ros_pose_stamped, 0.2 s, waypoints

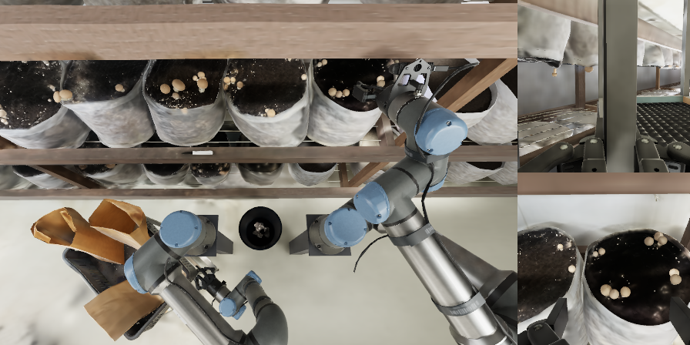R 370 -316 1382, 85 2 -53, 2 -100 0, 88. L -134 345 572, 62 77 -14, -78 62 0, 21. Camera -103 13 1931, 35 0 -94, -1 -100 0
right_pose: {position: {x: 0.3702, y: -0.3162, z: 1.3824}, orientation: {x: -0.876, y: -0.007, z: -0.482, w: 0.006}}
right_gripper: {position: 0.0876}
left_pose: {position: {x: -0.1337, y: 0.3453, z: 0.5722}, orientation: {x: -0.328, y: 0.681, z: 0.283, w: 0.590}}
left_gripper: {position: 0.0205}

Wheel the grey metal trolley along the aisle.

left_pose: {position: {x: -0.1304, y: 0.3440, z: 0.5731}, orientation: {x: -0.330, y: 0.679, z: 0.281, w: 0.593}}
left_gripper: {position: 0.0605}
